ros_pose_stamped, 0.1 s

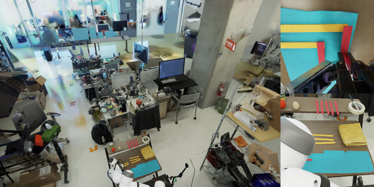R 579 222 24, 0 -38 -92, 100 0 0, 11. Camera -528 370 2040, 77 -27 -57, -33 -95 0
pose: {position: {x: 0.5786, y: 0.2223, z: 0.0236}, orientation: {x: 0.693, y: 0.695, z: -0.137, w: 0.137}}
gripper: {position: 0.0110}

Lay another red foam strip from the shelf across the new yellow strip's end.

pose: {position: {x: 0.5737, y: 0.2226, z: 0.0231}, orientation: {x: 0.693, y: 0.695, z: -0.137, w: 0.135}}
gripper: {position: 0.0002}
